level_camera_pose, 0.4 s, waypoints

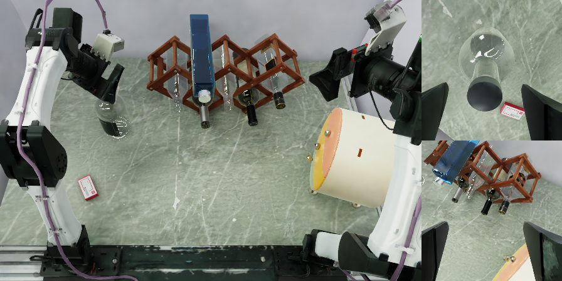R 263 496 469, -46 32 83, 88 1 48, 86. L -280 737 596, 29 88 37, 81 -2 -59, 86. Camera 949, 3 86 51, 100 -3 0
R566624367454532583588501548086 L430684399529588537581498441086

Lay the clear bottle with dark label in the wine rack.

R566624367454533582587502549087 L431689401529588538579500439086
